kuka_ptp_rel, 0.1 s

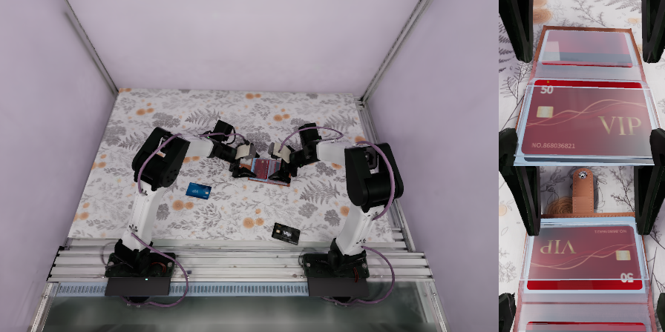R joints 12 110 60 -21 -41 -62, 348 -121 38, 11 68 -72, 99 -17 -1, 92. L joints -29 134 82 -6 57 53, 363 -52 21, -14 -87 -46, -99 16 1, 87. Camera -110 4 850, 49 -4 -87, 0 -100 4

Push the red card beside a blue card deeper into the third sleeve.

R: PTP_REL {A1 -0.03, A2 -0.05, A3 -0.03, A4 -0.05, A5 0.00, A6 -0.04}
R: GRIP(93.1)
L: GRIP(87.1)
